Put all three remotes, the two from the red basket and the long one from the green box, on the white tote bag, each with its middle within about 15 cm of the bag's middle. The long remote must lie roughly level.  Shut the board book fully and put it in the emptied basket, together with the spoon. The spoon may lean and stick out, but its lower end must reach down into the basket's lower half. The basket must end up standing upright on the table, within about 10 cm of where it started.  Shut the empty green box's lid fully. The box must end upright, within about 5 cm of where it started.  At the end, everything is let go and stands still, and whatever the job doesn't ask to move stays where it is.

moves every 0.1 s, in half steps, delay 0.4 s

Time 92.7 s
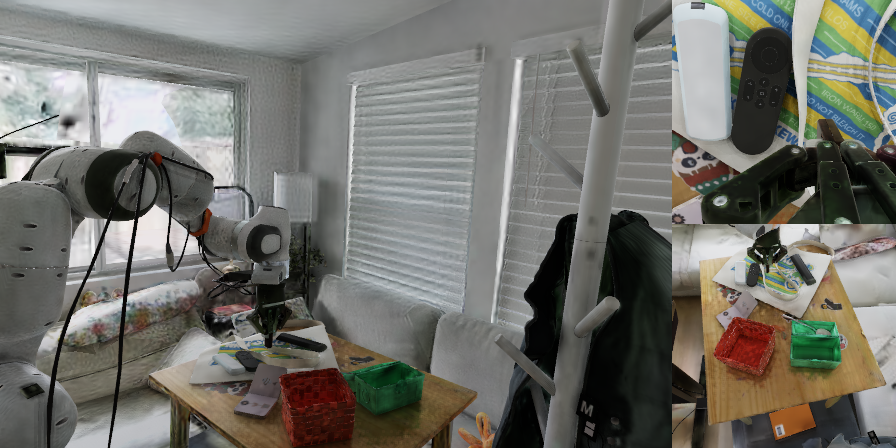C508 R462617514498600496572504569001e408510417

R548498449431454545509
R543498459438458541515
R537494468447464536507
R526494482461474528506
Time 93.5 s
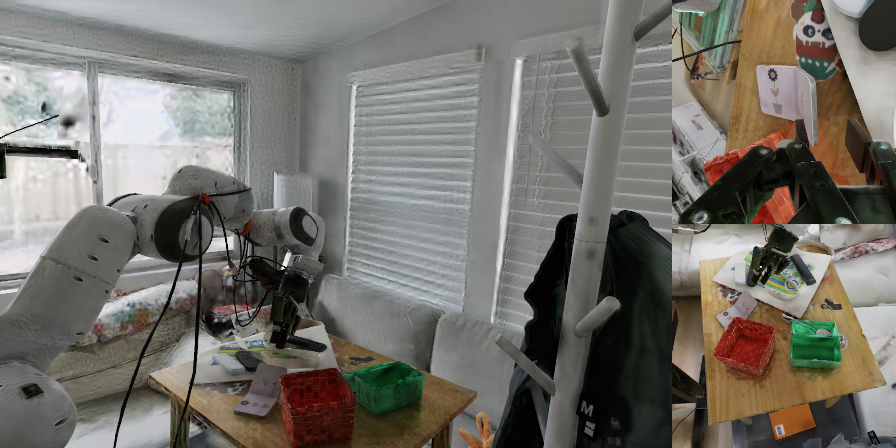C508 R470607492482573434526568568034e423531440

R503490501
R502492499
R502494499
hold
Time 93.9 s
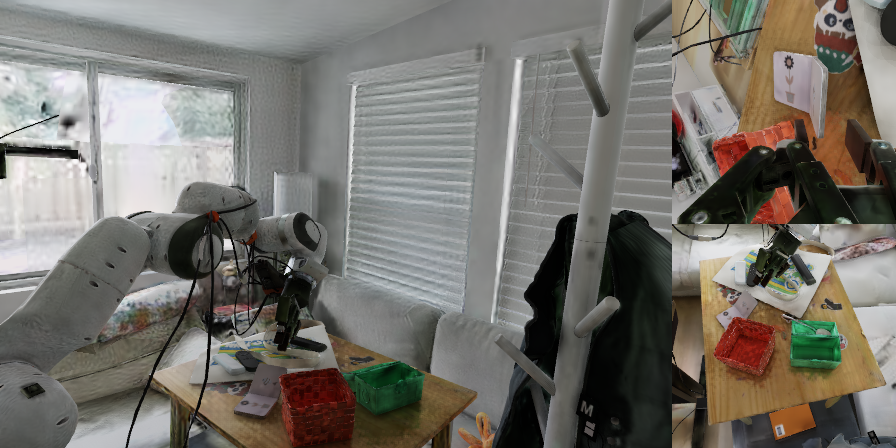C508 R472607491482566427518575564034e425539445

hold
hold
hold
hold
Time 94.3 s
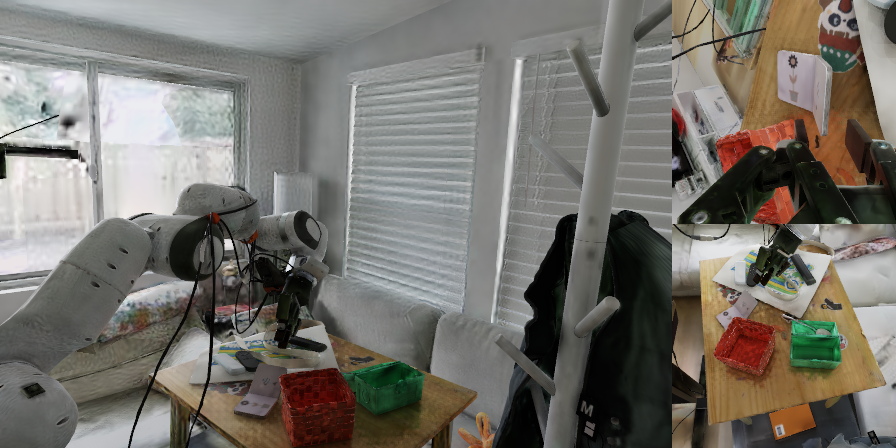C508 R472605491482565427517576563034e425540446

hold
hold
hold
hold
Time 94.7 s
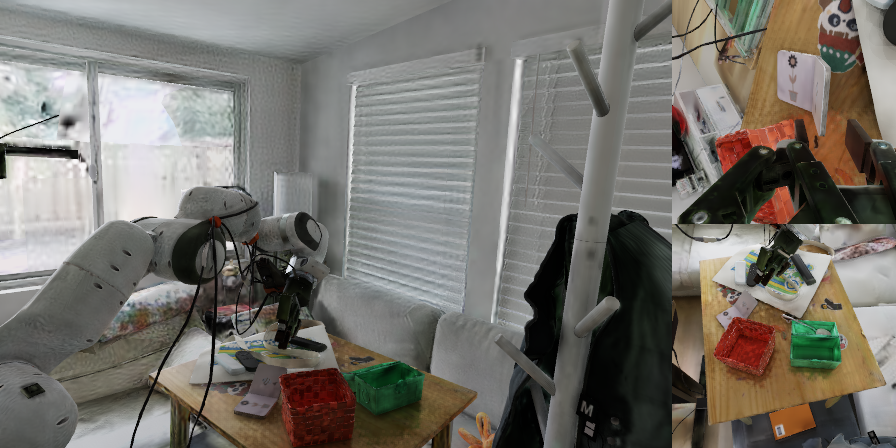C508 R472606492481565426516576563034e426542447

hold
hold
hold
hold
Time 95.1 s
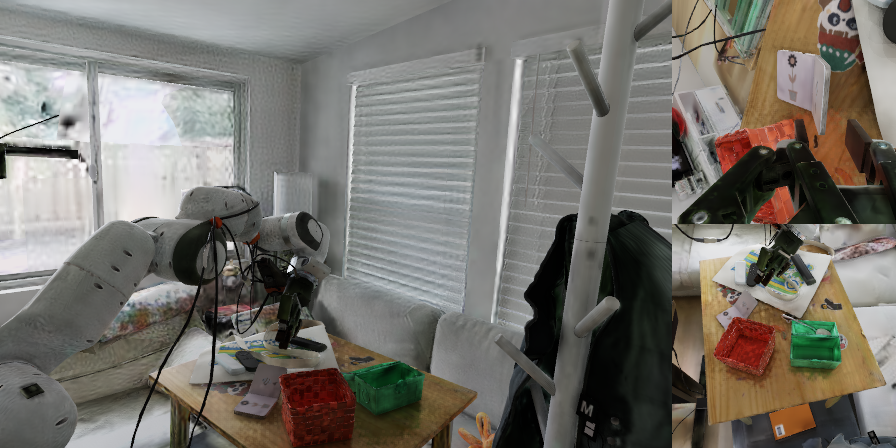C508 R472606491481565426516576563034e426542446

R496504495
R495510493
R492526484
R489538476
R487550464
R484554455
R482548449
R480542448503504497500
R480532456505506496500
R481524464505506496500
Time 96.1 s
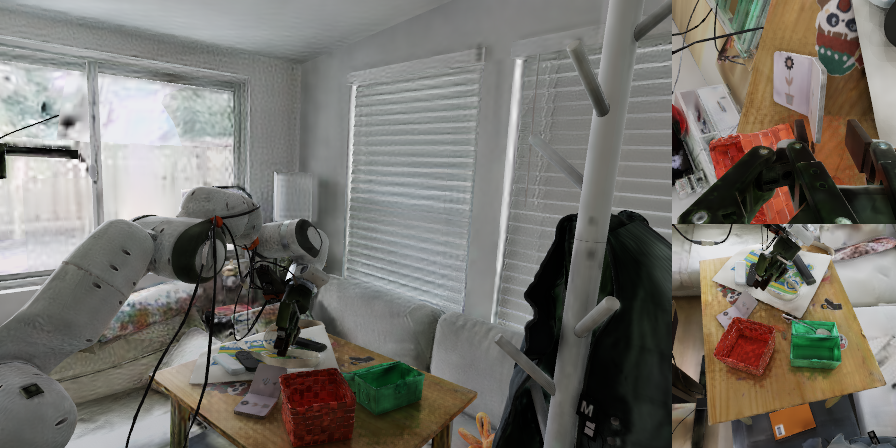C508 R472611489481563425514577562034e426540445

R482518474505506496500
R483516481505506496500
R485514488507504495500
R487514494507504495500
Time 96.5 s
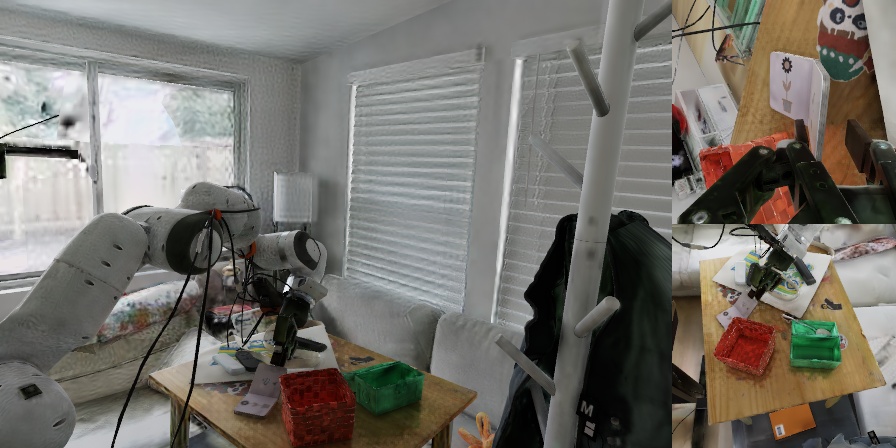C508 R471616483481563424514578561034e426536442

R488512496507506495466
R490512495505506496466
R490512497506506498469
R490508497504506499478
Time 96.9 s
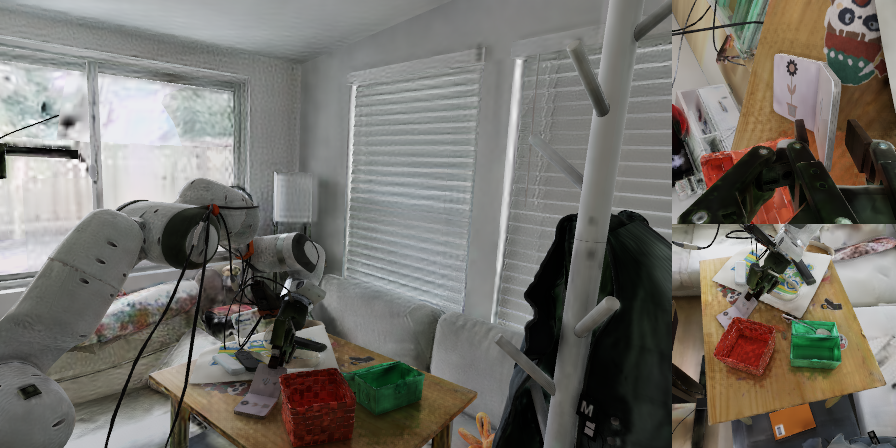C508 R470617481481563424514578561034e425533440

R490504497504504501488
R493502498503504501495
R496502499503502501495
R498502501500500500495
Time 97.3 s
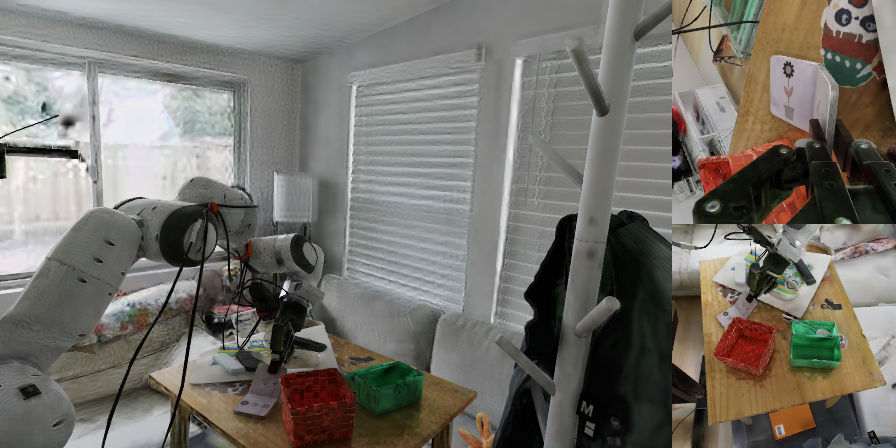C508 R469618480482564425516577562010e424532439

hold
hold
hold
hold
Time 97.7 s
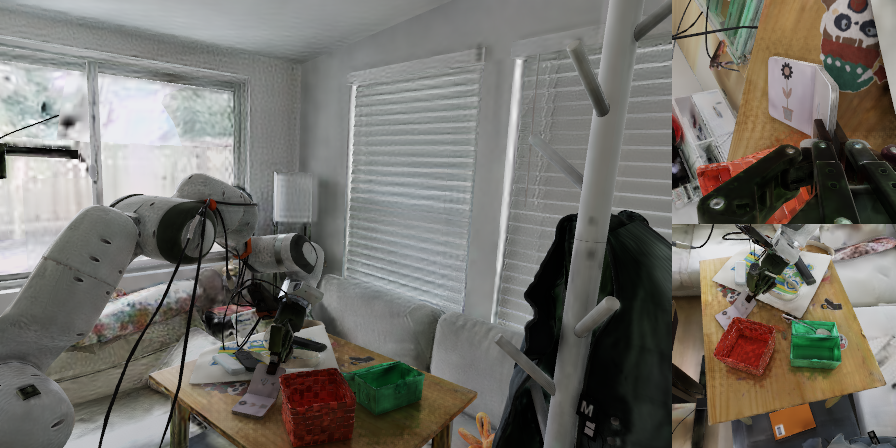C508 R469618480480565427517576563006e424530438

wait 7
R498500501506498498495
R494498500512496498495
R484490497528490494495
R476484492543486491495
R464476483562482489495
R455472474574478489495
R449474463581478490494
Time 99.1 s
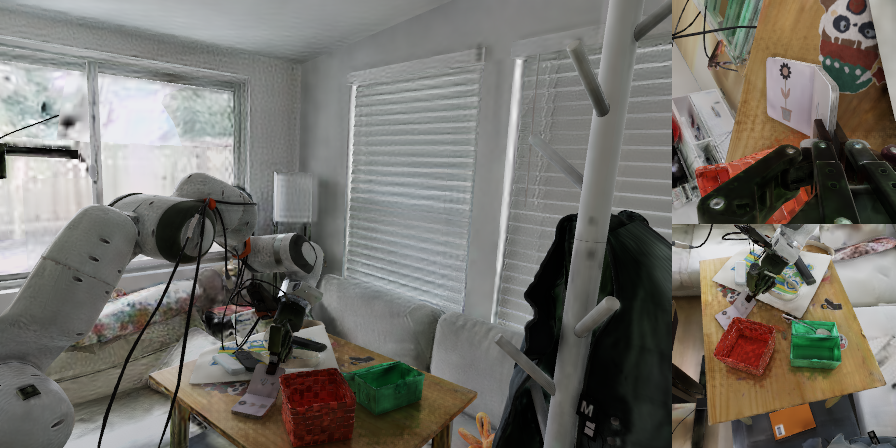C508 R468618480481566428517575564006e423528436

R445474447583480490495
R450480437584480492495
R453484432582482492495
R460488429582484492495
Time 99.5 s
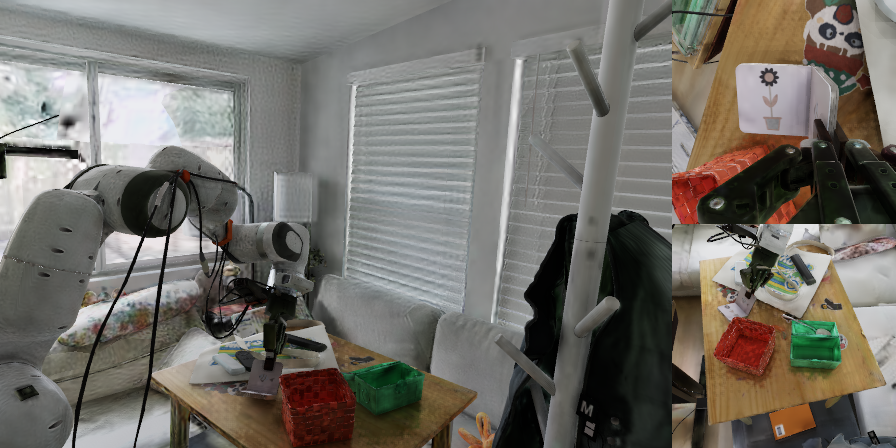C508 R467617482490582443516558580006e416517426

R465492430583486494495
R469498430583488494495
R470502434583488494495
R471504442576490494495
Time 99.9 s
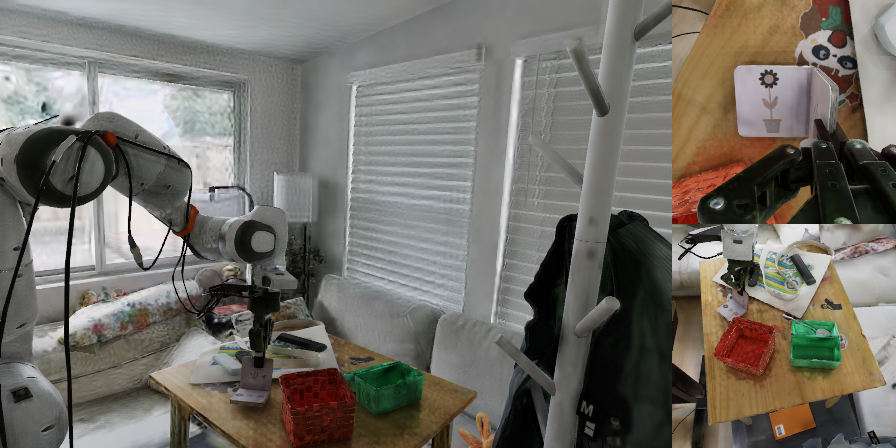C508 R462614480498598481509519598006e399504401

R471506449570490494495
R472506461554492496495
R472504474542492498495
R474500488525492498495
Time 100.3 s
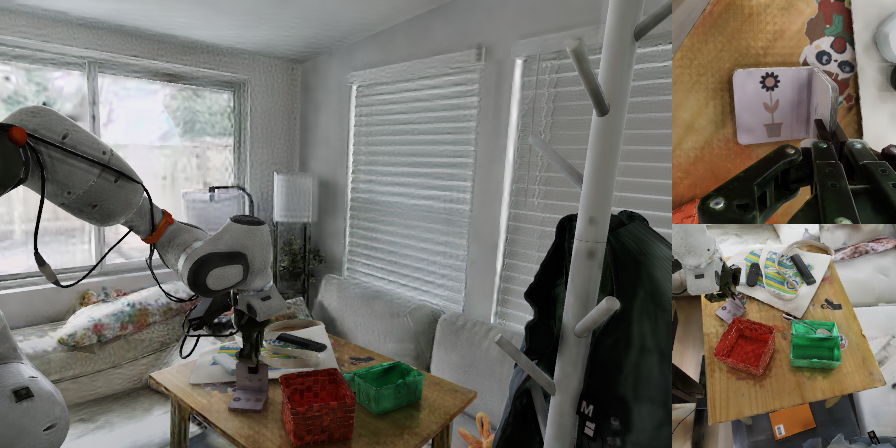C508 R460614473500596528505472596006e385504376

R478498497515492499495
R484496502508492499540
R489494504506494500540
R491494505506494500540
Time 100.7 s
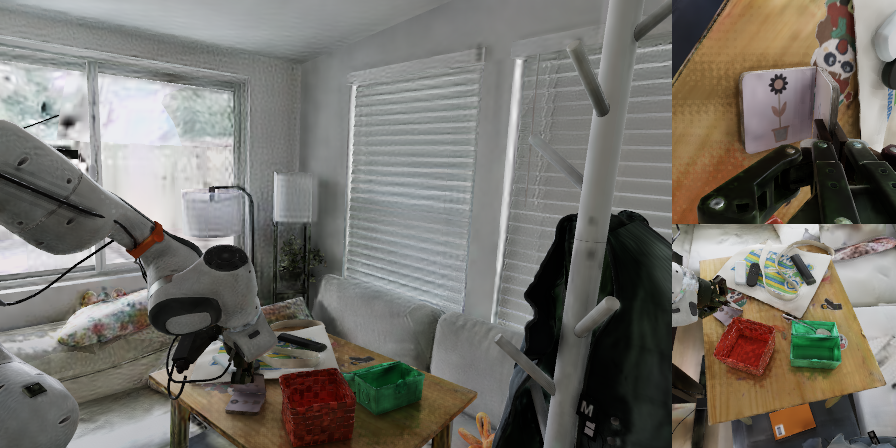C508 R459615467502586550504450586006e383507361

R495492504506494498539
R497490503506496498530
R499492503506498498521
R500494500504498499512
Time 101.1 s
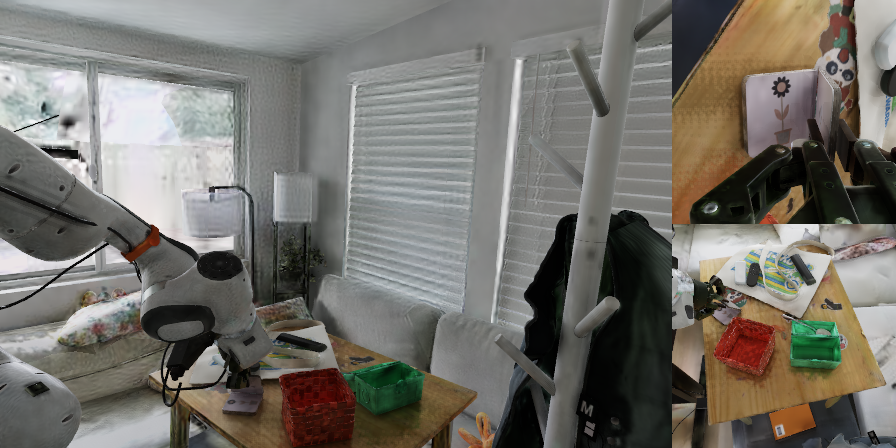C508 R457616466501585553503447584021e383508358

hold
hold
hold
hold
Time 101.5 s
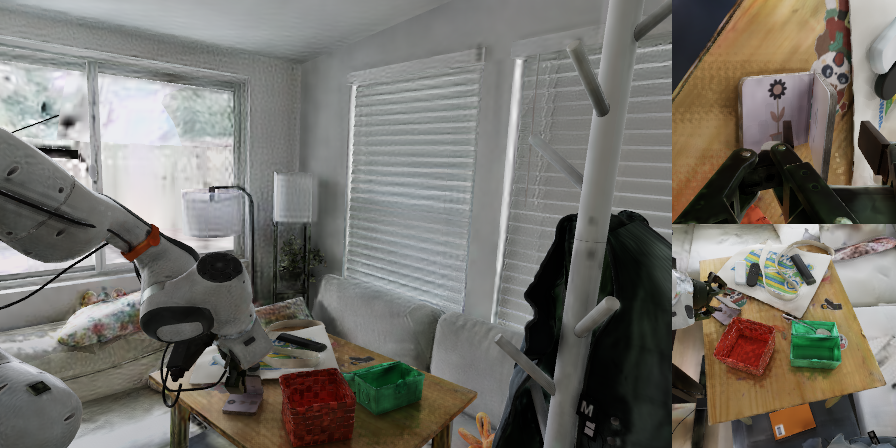C508 R456615467500583555501445583054e383509356

hold
hold
hold
hold
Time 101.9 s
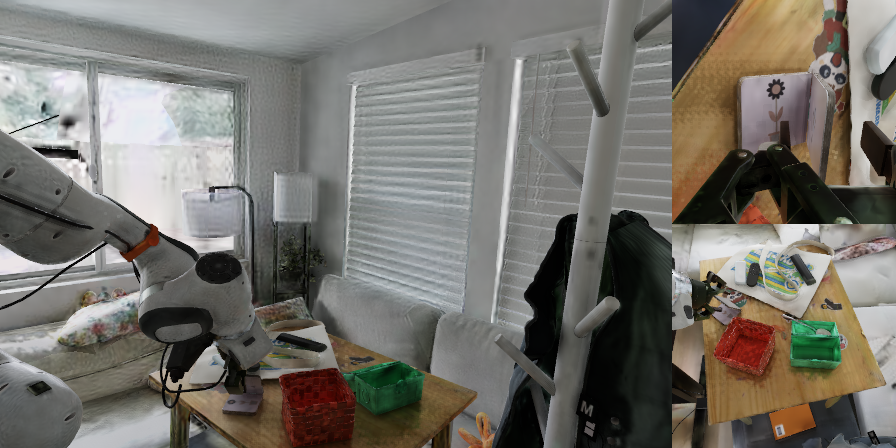C508 R456614467500583556500444583056e383509356

R502502499494502500500
R501502497487502500500
R501502491470502500500
R504504486454502501500
R507504478435502502500
R512506474423504504500
R515512471423506504500
R518516473427508502500
R519526470444508503500
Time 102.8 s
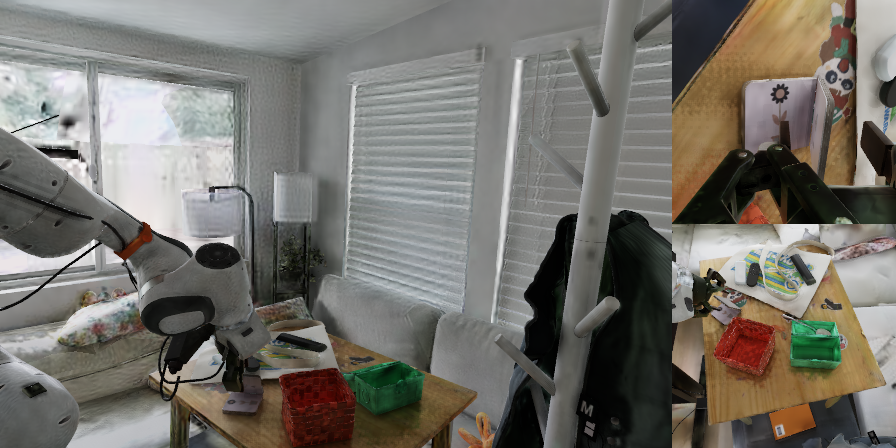C508 R455614466501588547498453588056e380508360

R519532470456506503500
R518536466471506502500
R516536462479506501500
R513534464485506501500
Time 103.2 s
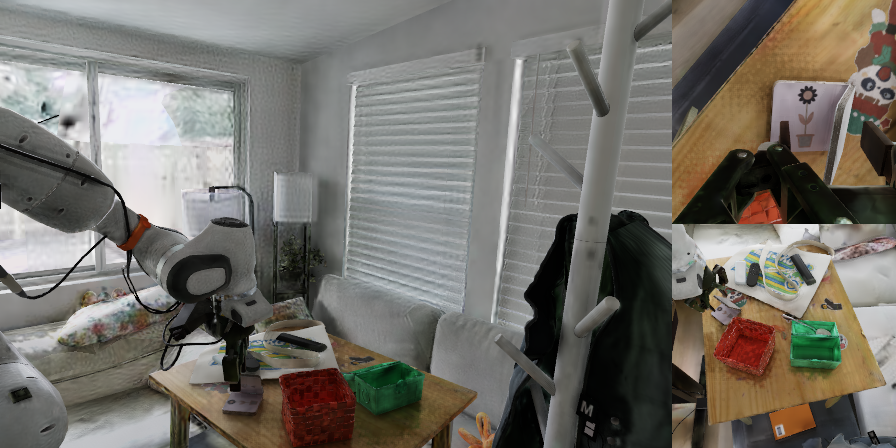C508 R454615463501599516498484599056e378505371

R511532464487506500500
R510532467489504500500
R510530469490504497500
R512524473492504496500e495498517
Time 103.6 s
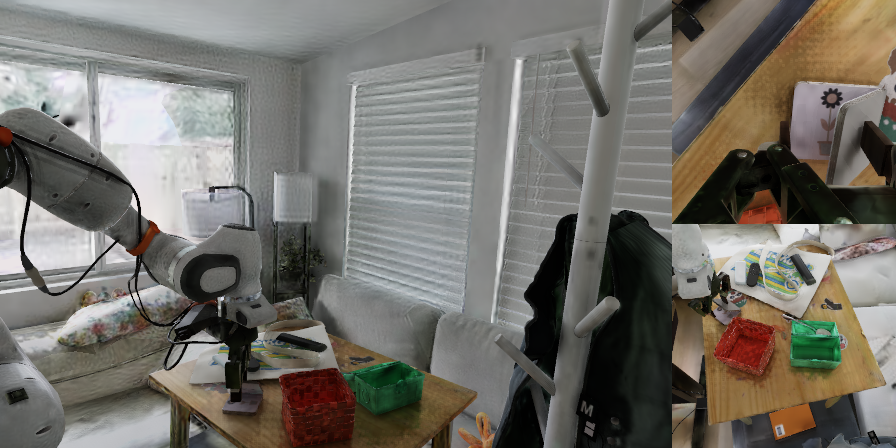C508 R455620461500600505498495600056e382504377

R511520477494504496500
R510514481494502496500
R510510486
R509508488
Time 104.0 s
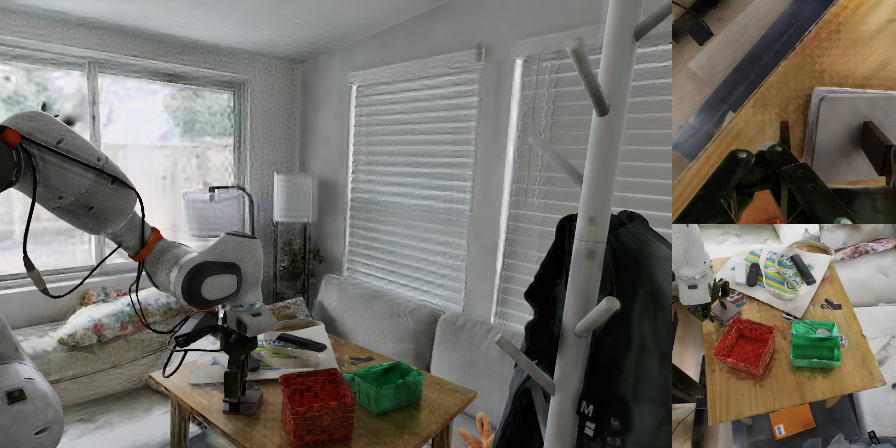C508 R455624458498600502499498600056e383503379

R509508488
R508500487
R508494487
R507482491
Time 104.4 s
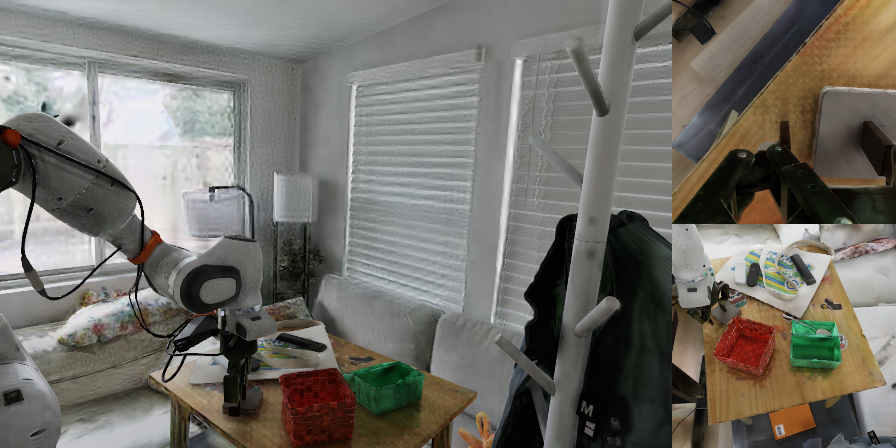C508 R455625457499600502500498600056e382503379

R509470495
R510460505496502499512
R509454514496502499512
R509458520494502500528
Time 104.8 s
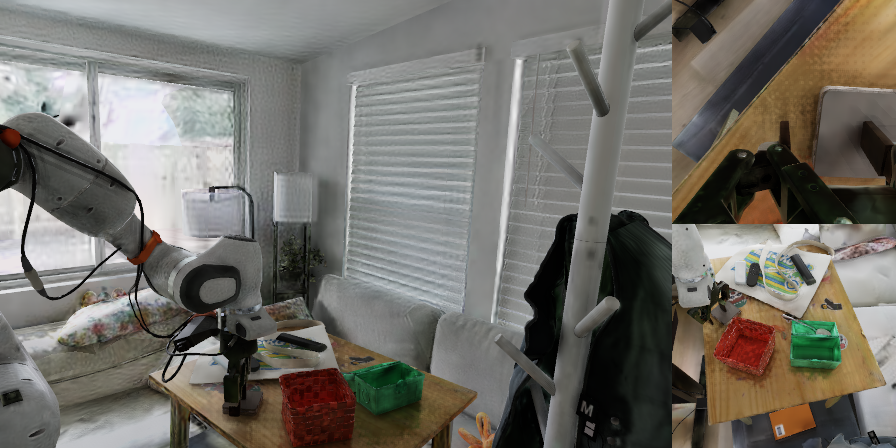C508 R455625457499600501500499600056e382503380

R508468523494502502519
R505478520494504502520
R503486516492504503513
R501492508493504505500
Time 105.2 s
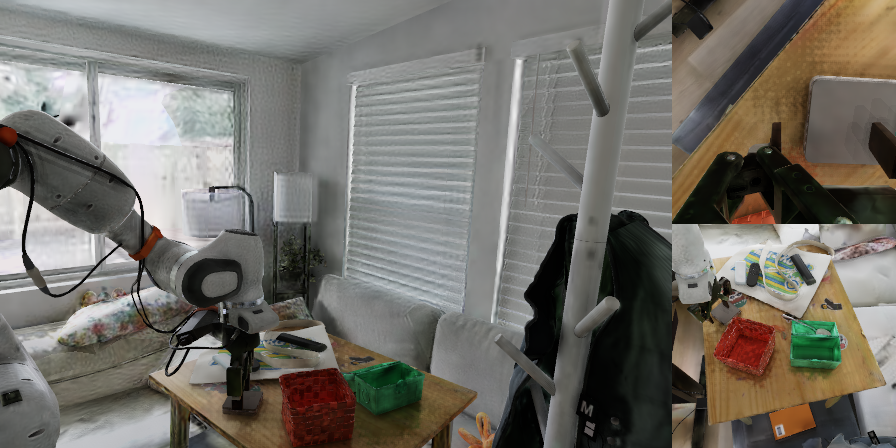C508 R457622459501600502500498600067e382503379

R499494504493506505500
R500496500493506505500
R498496501493506505500
R497494499493506505500
